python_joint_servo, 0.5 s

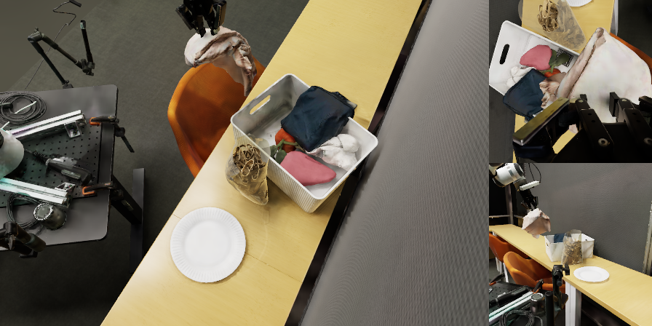R joints 15 26 5 -78 -28 107 -36, 704 142 401, 20 -36 -91, -86 38 -34, 30. Camera 743 -562 1059, 3 45 -89, 100 -7 0
arm.servo_j([0.269, 0.454, 0.091, -1.370, -0.491, 1.861, -0.633])
arm.gripper.move(0.030)

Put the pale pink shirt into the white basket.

arm.servo_j([0.188, 0.539, 0.099, -1.261, -0.590, 1.984, -1.124])
arm.gripper.move(0.000)
